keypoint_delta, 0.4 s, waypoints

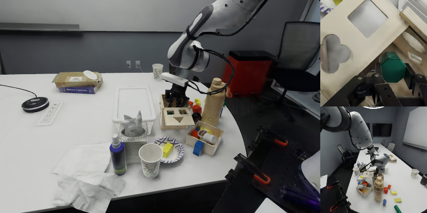R 83 509 733, -23 93 -30, -76 2 65, 38. Camera 605, 2 56 83, 100 -4 0

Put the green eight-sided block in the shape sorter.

R495519500465500528523498479
